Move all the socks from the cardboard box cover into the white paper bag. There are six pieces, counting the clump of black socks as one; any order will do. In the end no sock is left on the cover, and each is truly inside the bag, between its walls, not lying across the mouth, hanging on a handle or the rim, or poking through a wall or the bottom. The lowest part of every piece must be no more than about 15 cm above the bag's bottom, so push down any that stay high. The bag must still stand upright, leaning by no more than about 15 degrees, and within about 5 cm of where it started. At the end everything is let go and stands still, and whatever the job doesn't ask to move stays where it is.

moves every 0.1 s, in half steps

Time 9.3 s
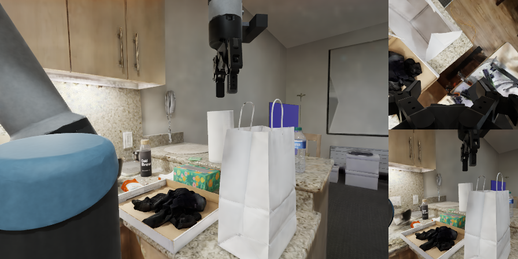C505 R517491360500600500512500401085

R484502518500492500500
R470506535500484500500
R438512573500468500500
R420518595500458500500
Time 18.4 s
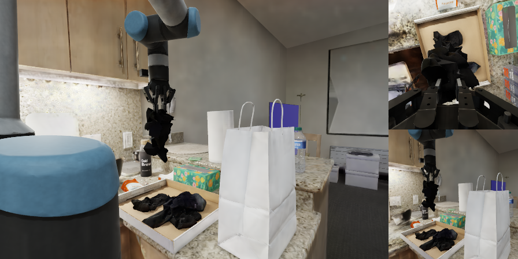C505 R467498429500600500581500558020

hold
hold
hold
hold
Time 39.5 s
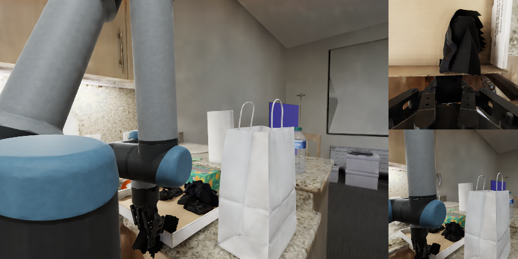C505 R464588376500600500575500434026

R497466497
R497484497
R497500497
R497500497
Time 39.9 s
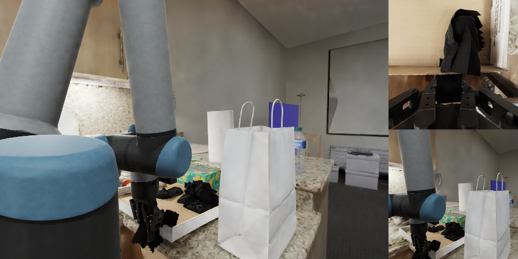C505 R464585376500600500575500434026

R497500497
R497500497
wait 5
R497502501495508509490
R495504503490516518490
R494508506480528530490
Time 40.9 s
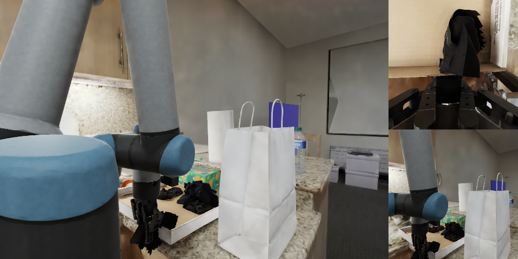C505 R463586375492600496571502429025

R493512508477532535490
R496512511468534534490
R497512510465530531490
R499506510461526517490
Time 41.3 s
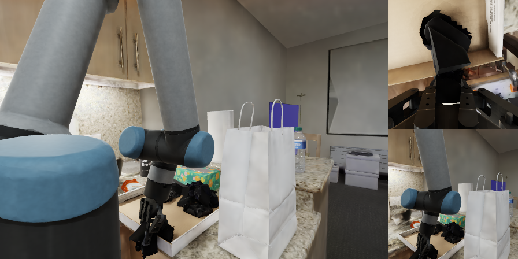C505 R462587376471593480555500417025

R500504508461522505490
R500500506461514484490
R501500503465506470490
R502496501466500462490
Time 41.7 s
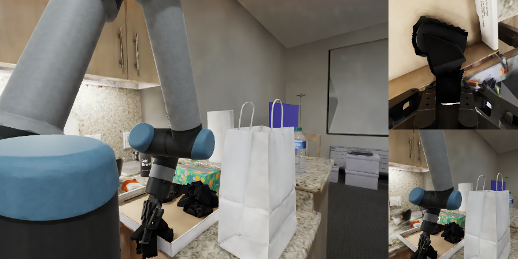C505 R462587377477589461547475415025

R502494501468500463490
R504490501465500464490
R502488501468500463490
R504484501466500462490
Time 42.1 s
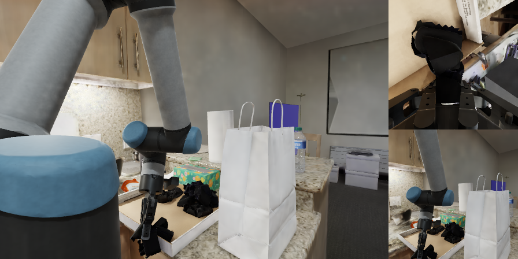C505 R462585377498582443538448423025

R503484499468500463490
R504482499467500465490
R503484499469500465490
R502486501475500473490
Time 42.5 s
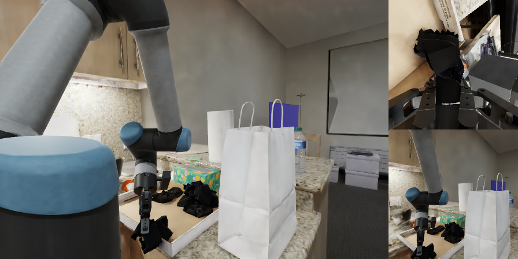C505 R463582376514568428524427436025

R502490501481500480490
R502494501490500491490
R501498503495500494490
hold
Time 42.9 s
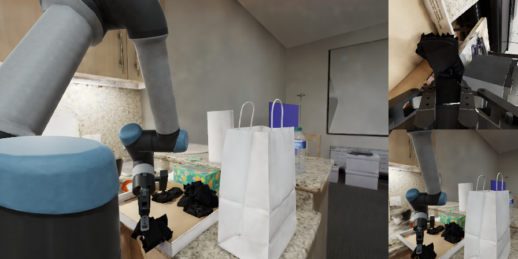C505 R463581376519562424519422441025

hold
hold
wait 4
R498484499
R498468499
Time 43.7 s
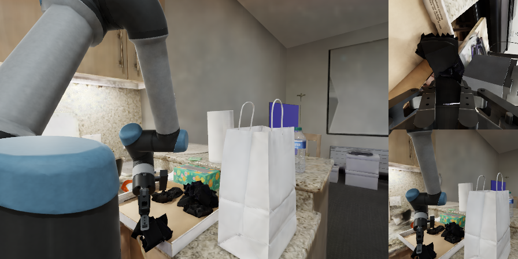C505 R463580376519562424518421441025

R497450501511496505490
R497442503519494512490
R498436508531488520490
R496436511539488523490
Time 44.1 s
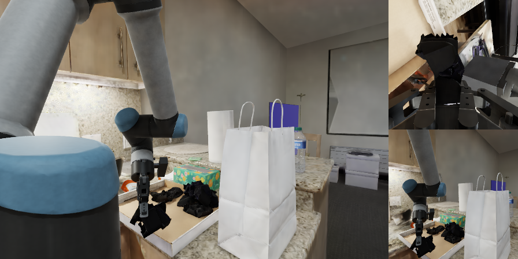C505 R462570377517572433527431433025

R496444511539486523490
R497452510534488519490
R499472504520492510490
R500488500509498505490
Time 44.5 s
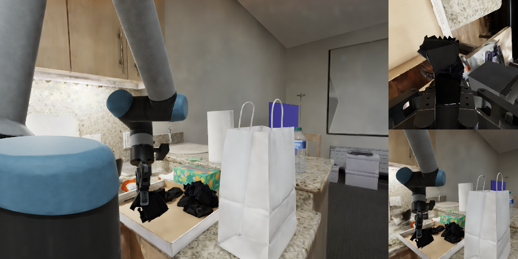C505 R462563379513585448538448424025

hold
hold
hold
hold
